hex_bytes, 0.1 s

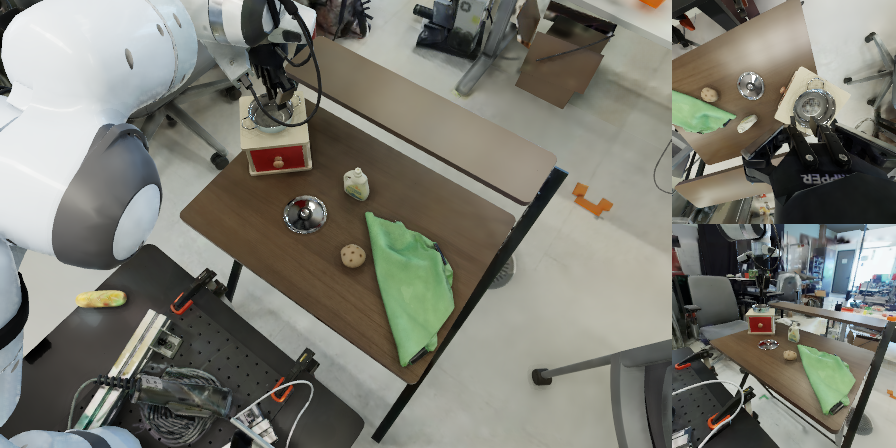R -123 708 650, 1 100 -2, -56 2 83, 31. Camera 915, 0 89 46, 100 0 0

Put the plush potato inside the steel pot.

7FB772820804801848A4D
